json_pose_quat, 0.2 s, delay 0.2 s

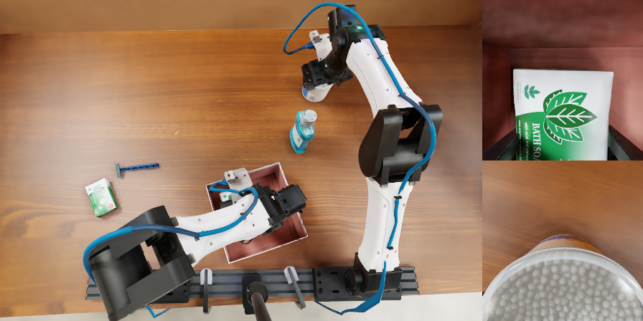R 534 -200 60, 26 8 -96, 29 -96 0, 79. L 179 40 27, 26 28 -92, 30 -93 -20, 51. Camera 64 29 787, 30 -1 -95, -1 -100 0
{"right": {"position": [0.534, -0.200, 0.060], "rotation": [0.019, -0.980, -0.145, -0.135], "gripper": 0.079}, "left": {"position": [0.179, 0.040, 0.027], "rotation": [0.125, -0.971, -0.132, -0.153], "gripper": 0.051}}

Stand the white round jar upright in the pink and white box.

{"right": {"position": [0.508, -0.210, 0.112], "rotation": [0.023, -0.972, -0.198, -0.127], "gripper": 0.065}, "left": {"position": [0.183, 0.036, 0.055], "rotation": [0.122, -0.972, -0.133, -0.152], "gripper": 0.066}}
